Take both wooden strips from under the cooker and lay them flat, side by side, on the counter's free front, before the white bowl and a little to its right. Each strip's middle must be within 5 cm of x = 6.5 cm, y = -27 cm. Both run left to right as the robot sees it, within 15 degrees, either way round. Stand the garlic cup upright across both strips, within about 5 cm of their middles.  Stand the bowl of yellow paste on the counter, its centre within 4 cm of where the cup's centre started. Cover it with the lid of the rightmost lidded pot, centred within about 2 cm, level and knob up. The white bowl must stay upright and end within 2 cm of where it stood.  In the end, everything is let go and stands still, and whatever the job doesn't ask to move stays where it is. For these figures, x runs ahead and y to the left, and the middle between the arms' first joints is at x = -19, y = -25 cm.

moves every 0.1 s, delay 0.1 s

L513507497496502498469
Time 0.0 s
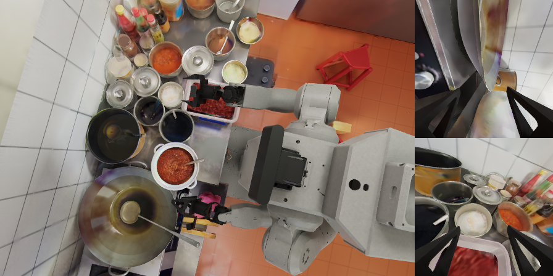C586 R474758323409537519509472596089e623780306 L464786201408533523468406507089e624766189

L526513495492503497469
L536519493489504495481e528476451
L526515496493503496500e519482447
L526514494491505496500e516481444
L529515491488506497500
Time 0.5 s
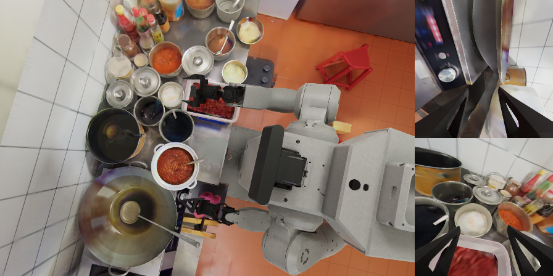C586 R474758323409537519509472596089e623780306 L475792198411540522464409520057e632758177

L531517490488506496500
L529521486487507496500e514477468
L525522482486509497500e510479465
L515514486490507498500
L511516483490507498500
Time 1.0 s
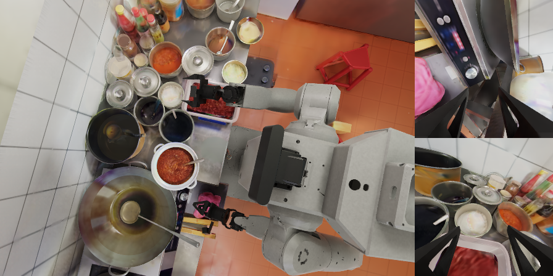C586 R474758323409537519509472596089e623780306 L487800190415549521464418545057e638749162

L511518481488510498500
L511521473484512499500
L513524469483511498500
L514523475486510498500e507502529
L514522477487510498500
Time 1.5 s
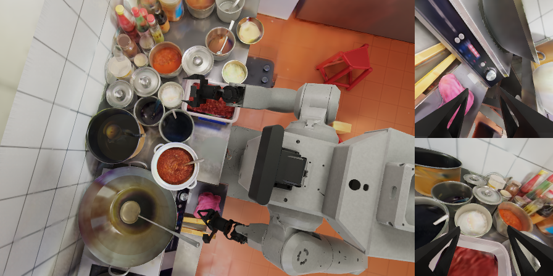C586 R474758323409537519509472596089e623780306 L492808179420555525476433570057e639747160

L512522472485510498500
L512523473485510498500
L512522474486510498500
L512522473485510498500
L512522473485511498500
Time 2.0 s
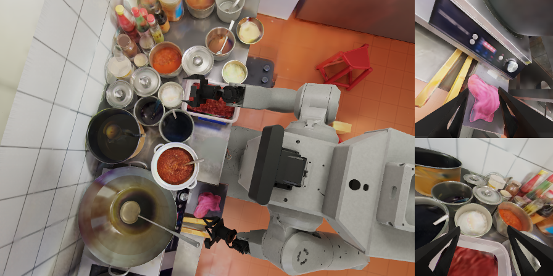C586 R474758323409537519509472596089e623780306 L497818165425563523490456589057e640747163

L512521473485511498500
L512521472485511498500e498502499
L512521472485510498500e498503499
L511520475487509499500
L508517480489508499500
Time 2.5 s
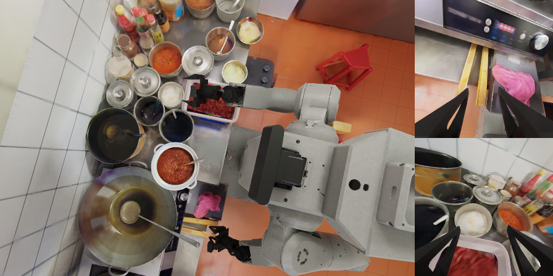C586 R474758323409537519509472596089e623780306 L503827151431570519507481598057e639747161

L506513483491507499500e497503499
L503507489495504500500e498506509
L503507491496502500500
L503507495497502500500
L504508494496503499500e498505509
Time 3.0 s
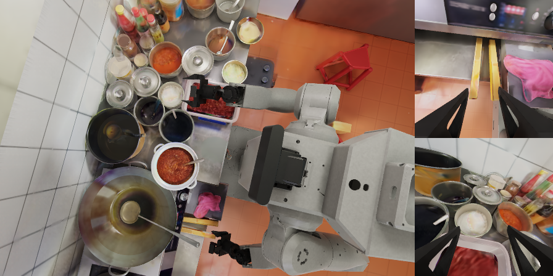C586 R474758323409537519509472596089e623780306 L505831146433572517516492598057e638748161

L503507492496502499500e498507513
L501506492496501500500
L501505498498501500500
L503505496497502500500e498505510
L502505494497502500500e497507513
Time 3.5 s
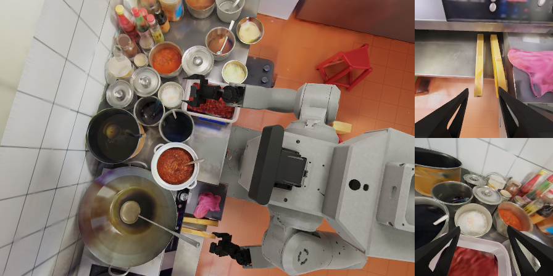C586 R474758323409537519509472596089e623780306 L507834142434574516522499598057e638750163

L501504496
L499503502
L500501502
hold
hold
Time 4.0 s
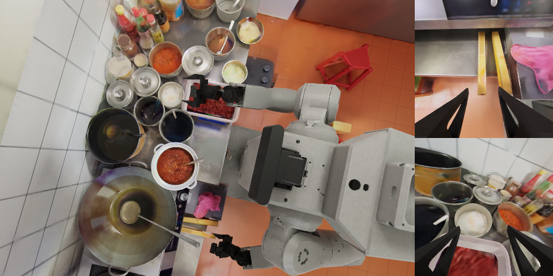C586 R474758323409537519509472596089e623780306 L507834141434574514522501597057e636752165

L494513501501499499500
L488524500500499498500
L484530500500499497500
L483525499
L487517497e484517505
L492515497e487514507
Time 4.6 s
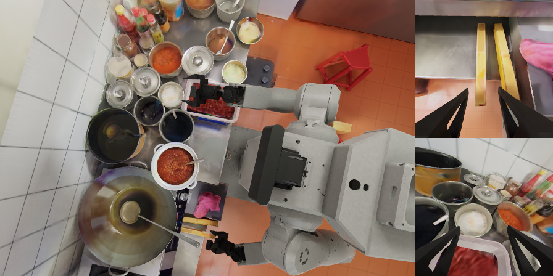C586 R474758323409537519509472596089e623780306 L501846141437576514522500598057e630758165

L494514500
L496514502
L497508501
L497506500
L497507500
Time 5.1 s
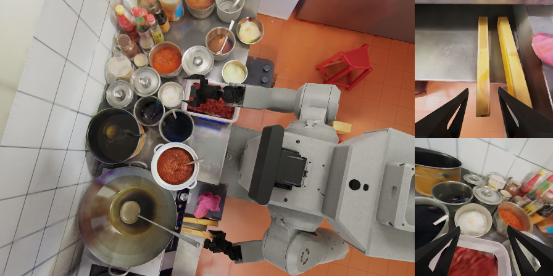C586 R474758323409537519509472596089e623780306 L500850141436576514521499598057e627762166

L497508500
L497508500
L496507500
L497506499
L498504499
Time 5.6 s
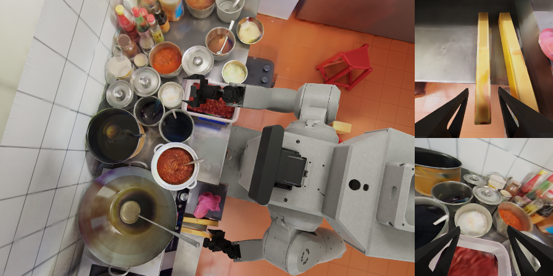C586 R474758323409537519509472596089e623780306 L499854141437576514521499598057e625763166

L499501499
hold
hold
hold
L500500499500500499460
L499500500500500499460
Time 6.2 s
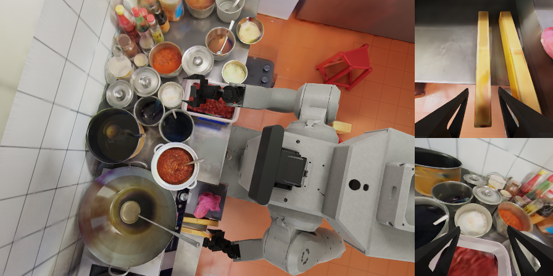C586 R474758323409537519509472596089e623780306 L499854141437576514521499598044e625764166

L499500500500500499460
L500500500500500500475
L500501500500500500475
L500501500500500500475
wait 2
L513493497
L527487494
